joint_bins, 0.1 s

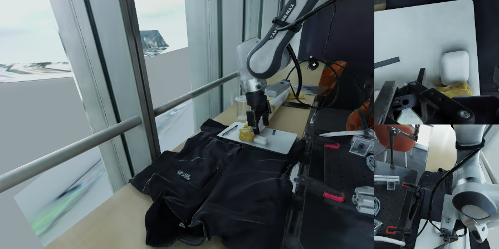R joints -7 30 -1 -119 -3 137 0, 508 -74 82, -25 1 -97, 10 99 -2, 89. Camera 328 621 443, 58 -70 -42, -79 -60 -8

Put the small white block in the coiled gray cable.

128 128 128 128 128 128 128 255
